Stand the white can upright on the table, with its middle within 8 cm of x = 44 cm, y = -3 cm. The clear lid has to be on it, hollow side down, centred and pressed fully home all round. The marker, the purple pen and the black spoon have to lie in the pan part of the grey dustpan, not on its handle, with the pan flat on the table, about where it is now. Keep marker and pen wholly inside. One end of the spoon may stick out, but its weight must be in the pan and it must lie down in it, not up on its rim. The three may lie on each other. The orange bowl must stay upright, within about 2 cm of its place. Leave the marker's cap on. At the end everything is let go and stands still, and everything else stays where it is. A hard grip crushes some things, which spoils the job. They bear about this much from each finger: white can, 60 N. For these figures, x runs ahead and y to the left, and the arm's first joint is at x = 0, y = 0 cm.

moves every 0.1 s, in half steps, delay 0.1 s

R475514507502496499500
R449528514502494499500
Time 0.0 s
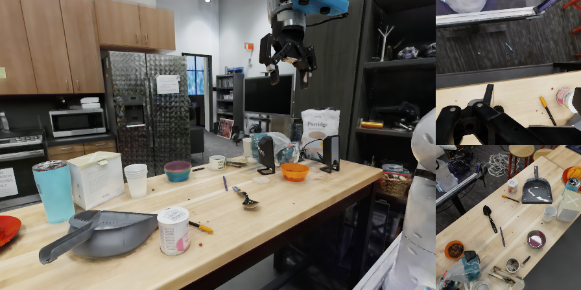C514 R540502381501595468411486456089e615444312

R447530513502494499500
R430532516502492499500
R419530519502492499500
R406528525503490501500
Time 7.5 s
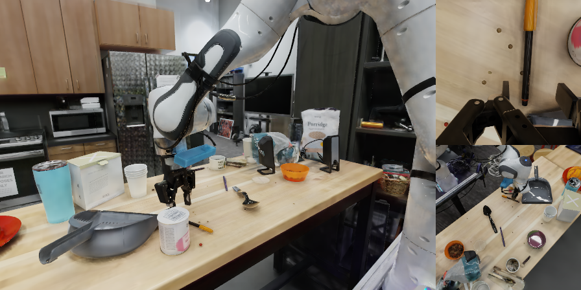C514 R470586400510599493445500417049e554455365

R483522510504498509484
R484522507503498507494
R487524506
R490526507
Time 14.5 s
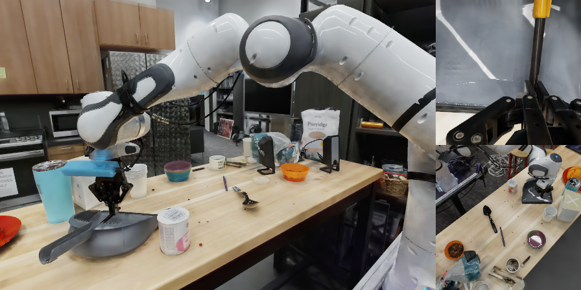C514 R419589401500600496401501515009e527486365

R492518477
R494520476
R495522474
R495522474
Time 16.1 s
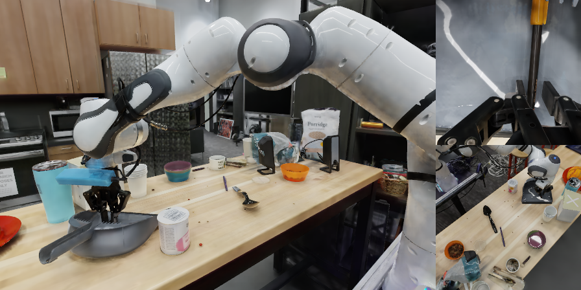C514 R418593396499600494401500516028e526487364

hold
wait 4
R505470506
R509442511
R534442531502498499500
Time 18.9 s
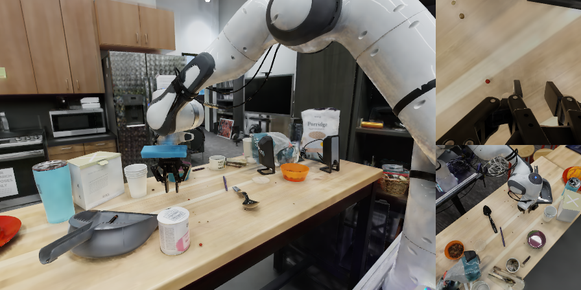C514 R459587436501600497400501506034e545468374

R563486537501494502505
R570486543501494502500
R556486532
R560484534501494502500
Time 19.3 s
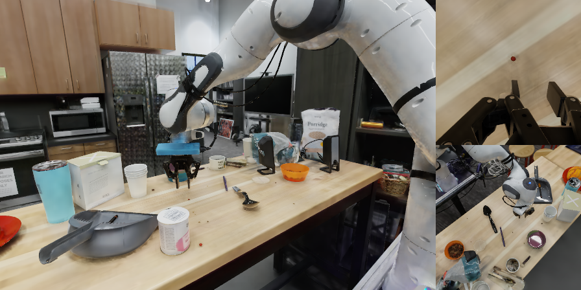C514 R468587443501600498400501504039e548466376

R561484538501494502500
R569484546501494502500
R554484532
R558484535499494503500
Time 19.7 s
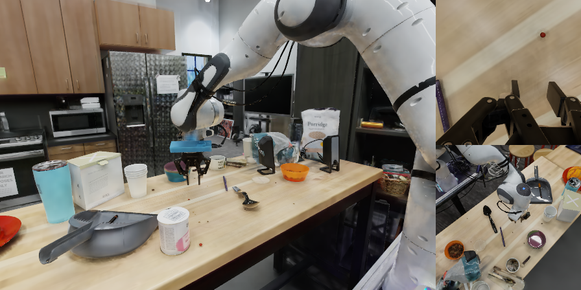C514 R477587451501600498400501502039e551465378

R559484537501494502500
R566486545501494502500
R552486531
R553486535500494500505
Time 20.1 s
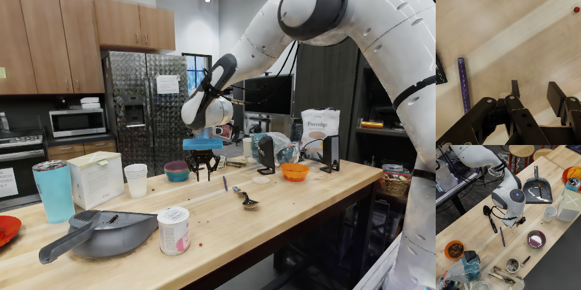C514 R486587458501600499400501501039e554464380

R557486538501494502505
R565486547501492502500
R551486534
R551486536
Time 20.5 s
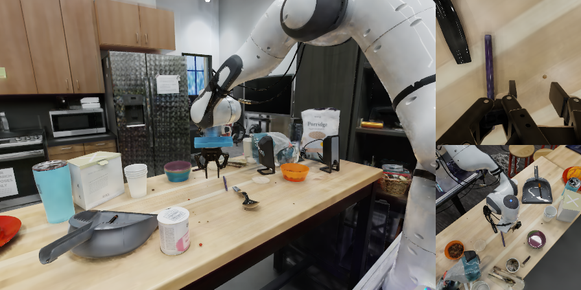C514 R494587466501600499400501498044e557464383

R545486532
R544486533501494502500
R541486532
R534486526
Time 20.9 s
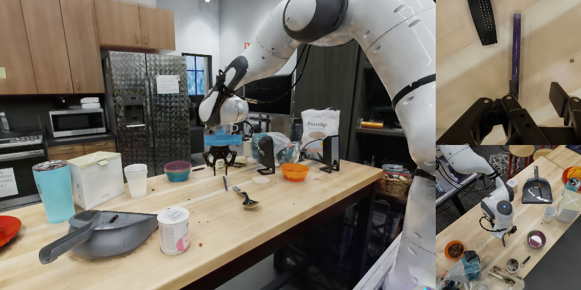C514 R502587471501600500400501497044e559464385

R520494515
R508502507
R501508502
R498514501
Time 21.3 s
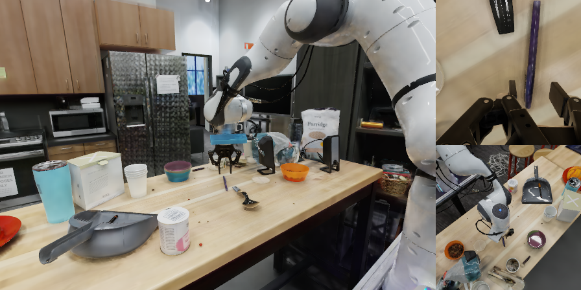C514 R505587474501600500400501496044e561464386

R499518503
R499520503
R500518504
R499512503
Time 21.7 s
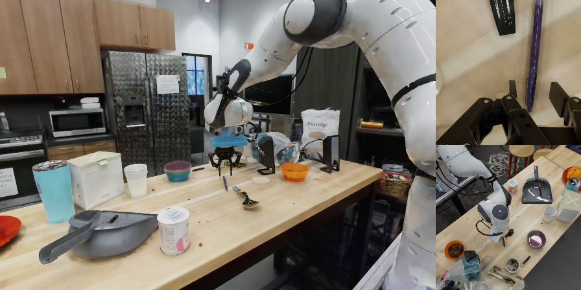C514 R505590474501600500400501496044e560465386

R497506503
R497500503
R496498502
R496498502
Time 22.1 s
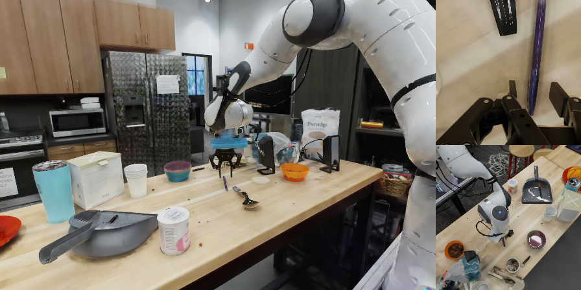C514 R505591474501600500400501496044e560465387

R496498502
R496498502
R496498502
R496498500
R496498500
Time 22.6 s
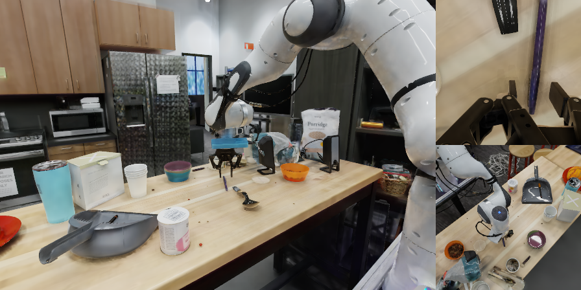C514 R505591474501600500400500495044e560465387

R496498500
hold
hold
hold
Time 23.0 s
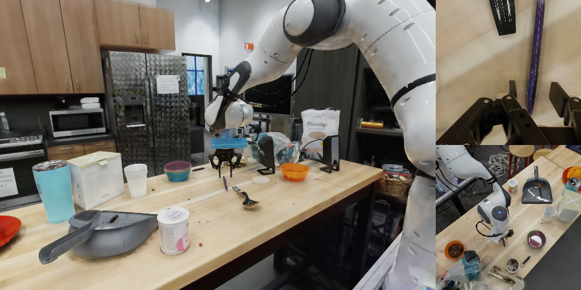C514 R505591474500600500400500495044e561466387

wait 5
R498506501
R495512502
R495518502
R495524502
R497524503
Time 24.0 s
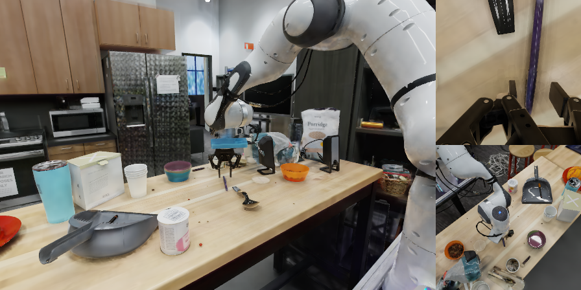C514 R505591474500600500400500495044e560466388

R495524504
R496522506
R496520506
R496518506
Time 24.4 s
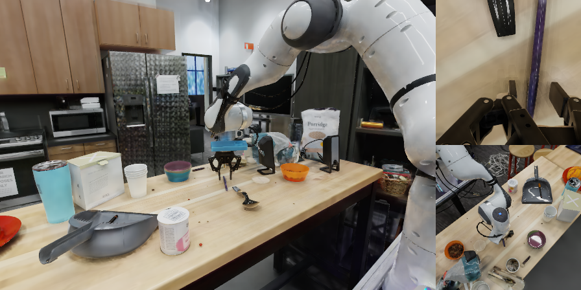C514 R505594474500600499400500495044e560467388

R495514504
R495510504
R495506504
R495506504
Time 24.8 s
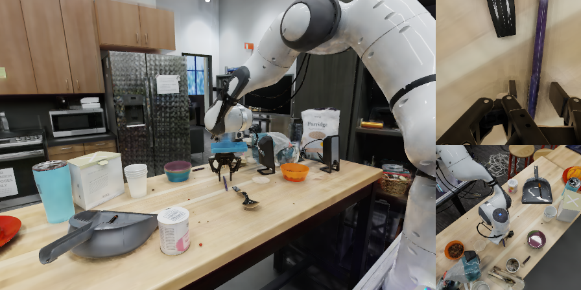C514 R505595474500600499400500495044e559468389

R495506504
R495506504
R497506503
R499504503
hold
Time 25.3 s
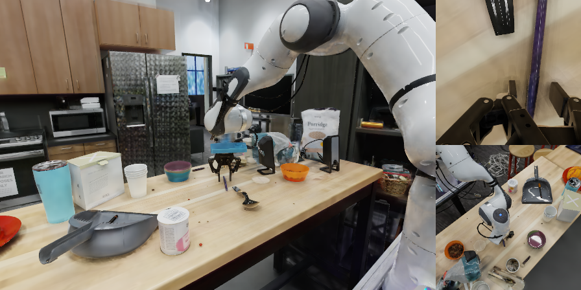C514 R504595474500600500400500495044e559468389

hold
hold
hold
R502498499500498500460
R501498497500498500460
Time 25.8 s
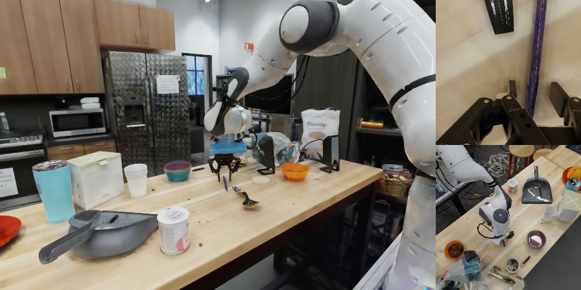C514 R504596474500600500400500495037e559469389

R501498497500498500460
R501498497500498500468
R501498497500498500477
R501498497500500500487
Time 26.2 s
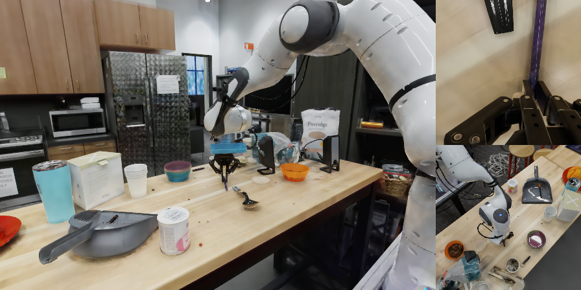C514 R504596475500600500400500495009e559468389

R501498497500500500491
R501498497500500500491
R501498497500500500491
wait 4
R497468493
R492438486
R474428468499502498491
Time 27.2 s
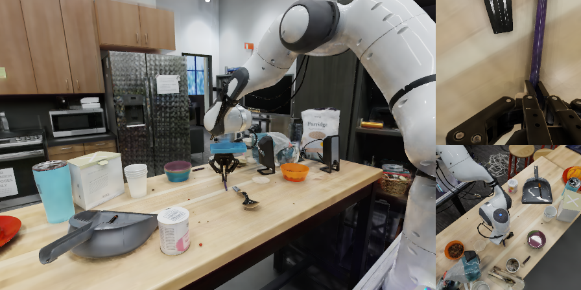C514 R502592475499600501400499494009e559467387

R462426445497504497491
R453436427497508497491
R467458436496508495491
R469466433496508495491
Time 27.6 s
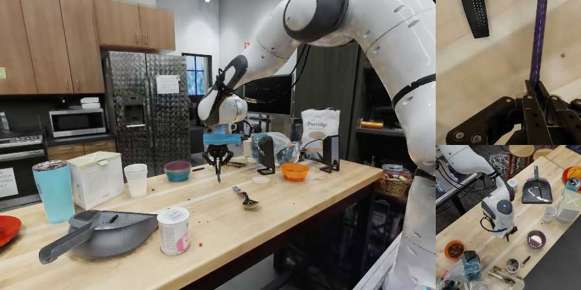C514 R495584469498600501400498495009e559463384

R469468433496510495491
R463466429498510495491
R473470440498510495491
R469474437498510495491
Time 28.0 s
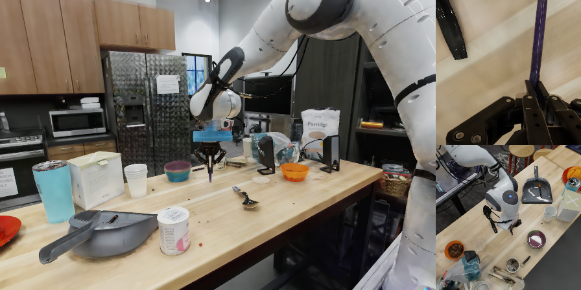C514 R487580460498600501400498497009e558461379

R468478433498510495491
R461480428498510495491
R471484441498508495491
R467488438498508495491
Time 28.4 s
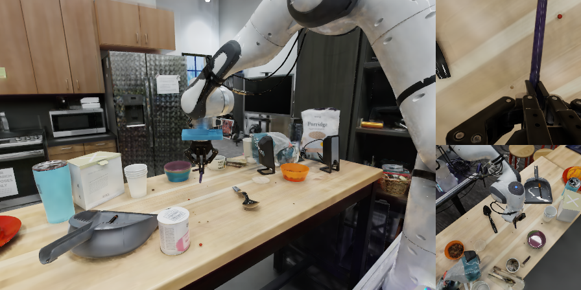C514 R479577452498600500400498500009e556459375

R467492436499510494491
R459496429499512494491
R469496442499510494491
R466496439498510495491
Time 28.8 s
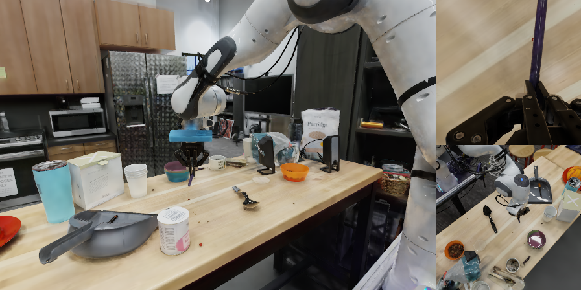C514 R472577443498600500400498503009e554459373

R464496440498510495491
R457496434498510495491
R467496447499508494491
R462496445499508494491
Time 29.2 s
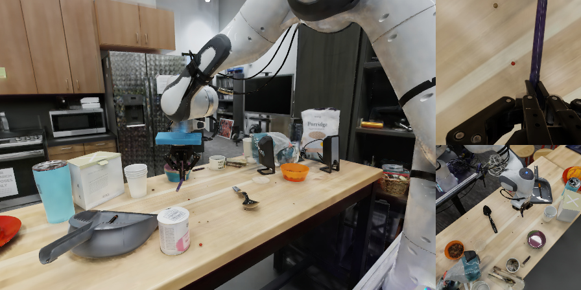C514 R464577434498600500400498505009e552459370

R457496445499510494491
R449496440500512496491
R459498453500510496491
R454502453499510494491
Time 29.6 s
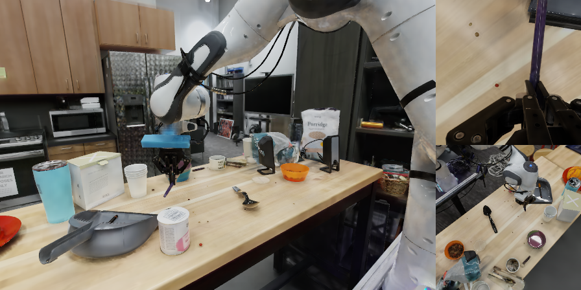C514 R457576424498600500400498508009e550459367

R450508452499510494491
R440512446499510494491
R451512459499508494491
R447518456499508494491
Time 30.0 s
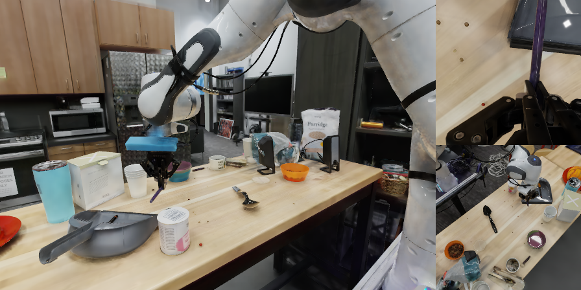C514 R450577415498600500401498510009e547460364

R444520455499510494491
R437524449499512494491
R447520460499510494491
R450528457501508493491
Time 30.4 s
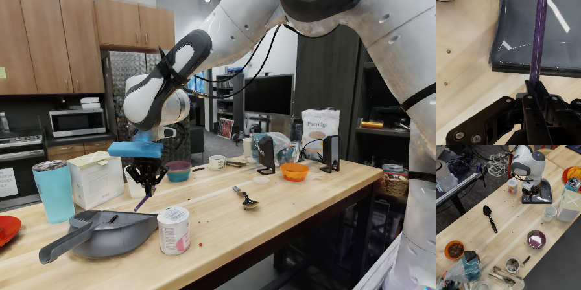C514 R442579406498600499401498513009e542463362

R452534452501508493491
R453538449502508495491
R462544449500508496491
R471546456500506496491
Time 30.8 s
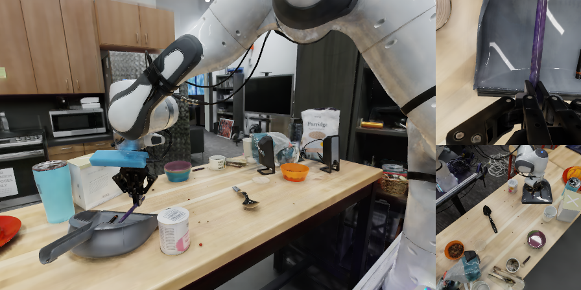C514 R437582398499600499401499514009e539466361

R479544468501506497491
R483538477501506497491
R484534483502506499491
R486524493
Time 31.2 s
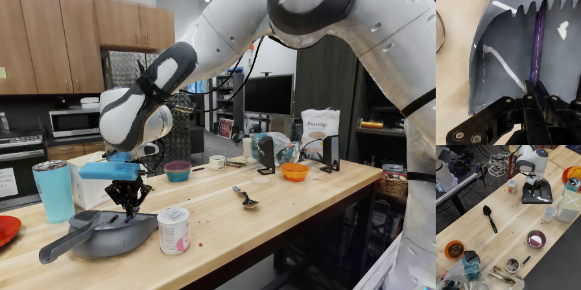C514 R435587393500600499401500515009e536468359

R487522495
R489520496
R489522494
R490524492
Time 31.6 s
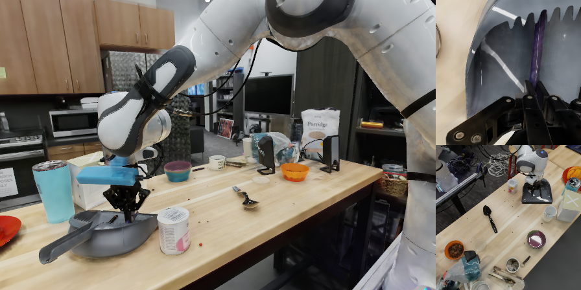C514 R435589391500600499401500515009e536469359

R490526492
R490524493
R492520497504504498517
R494516501504504498517
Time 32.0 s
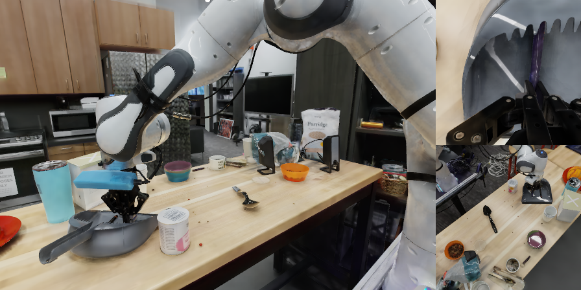C514 R434591390500600499401500515009e535469359

R495512502502504499517
R493510503502504499509
R494510505
R494510505
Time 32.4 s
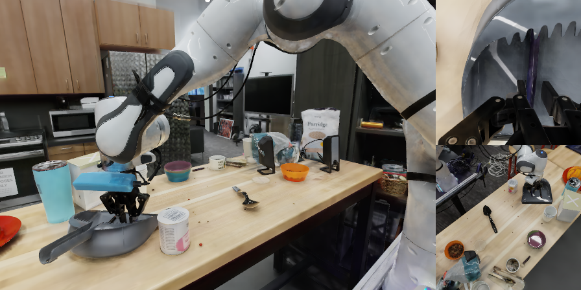C514 R434592389500600499401501516026e534470359

R493508503
R493504503
R495502502
hold
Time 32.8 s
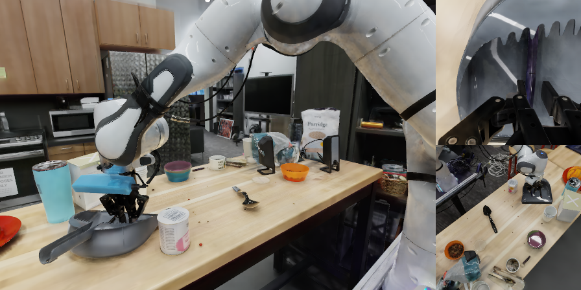C514 R433593390500600500401500517026e534471359

hold
hold
R504498498
R504498498
R504498498
R504498500
R504498500
R504498500
R504498500
R504498500
R504498500
R504498500
R504498500
R504498498
R504498498
R504498498
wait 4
R502468499
R502436499
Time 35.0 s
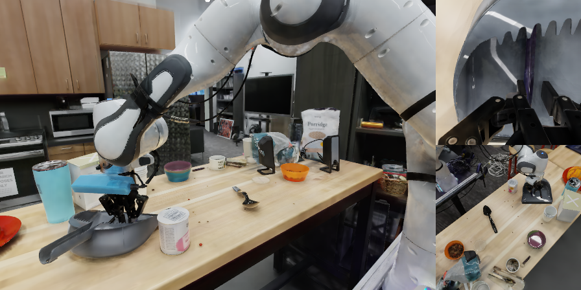C514 R433593390501600500401501517026e534470358

R530416513500494500500
R557406524500488500500
R582428535500484500507
R600454540498484501507
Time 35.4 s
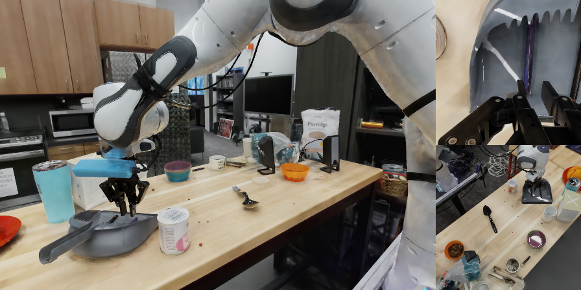C514 R439579394501600501401501513030e540463358

R608474539498484501506
R607486537496484502500
R600490536498484505500
R595492534499484507500
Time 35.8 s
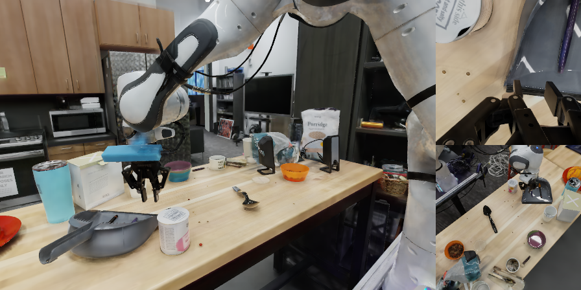C514 R452576400504600500400504508033e548457358

R593494535499484507506
R590494534499484507506
R588494535499484507505
R587496537500484509500
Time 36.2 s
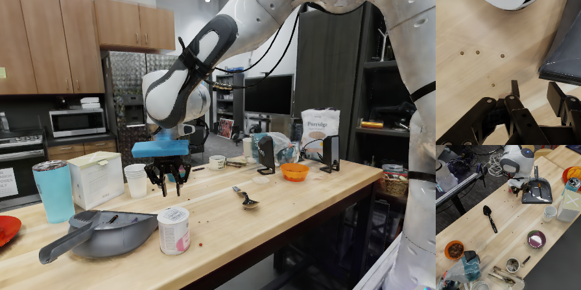C514 R466576406505600500400505501039e556451358

R587496537498484510500
R587496537498484510500
R585496538498486510507
R583494537500486509507
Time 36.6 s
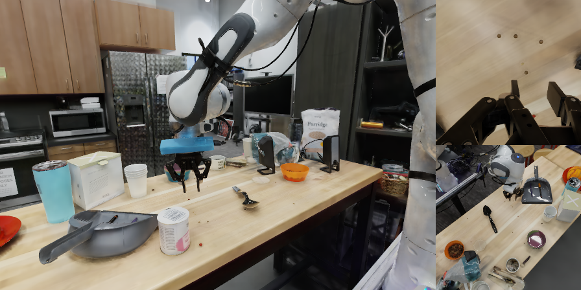C514 R482576413505600500400505494044e563447358

R581494538500486511505
R580496536500484511500
R581498538500484511500
R579500539500486511500
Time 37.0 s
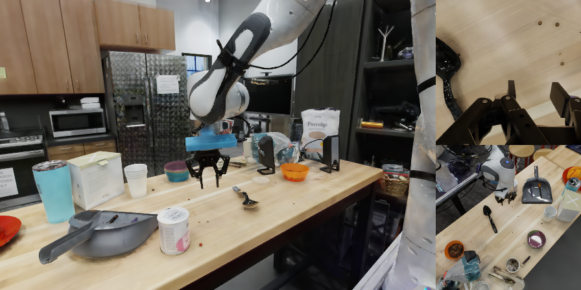C514 R494576418505600500401505488046e569445357

R580504541500486511507
R578506541500486511507
R577508544500486509506
R574510543501486508500
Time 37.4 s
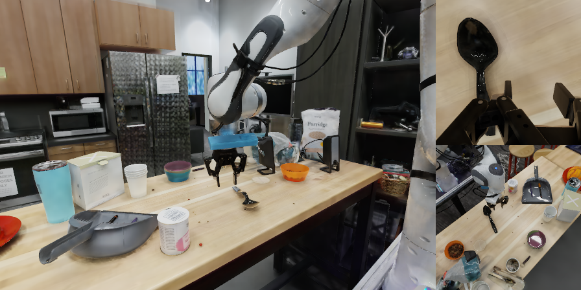C514 R510578425505600499402504481053e574443357

R565510541502486510500
R553508535502488510500
R543506531502490510500
R529502526504492509500
